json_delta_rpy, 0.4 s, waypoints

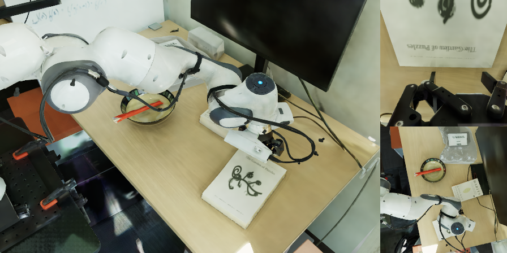R 748 -345 36, 25 2 -97, -19 98 -3, 88. Camera 137 -711 861, 44 52 -73, 77 -64 0

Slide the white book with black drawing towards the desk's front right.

{"arm": {"position": {"x": -10.0, "y": -6.6, "z": -20.9}, "rotation": {"roll": -0.1, "pitch": -0.5, "yaw": -0.9}}}
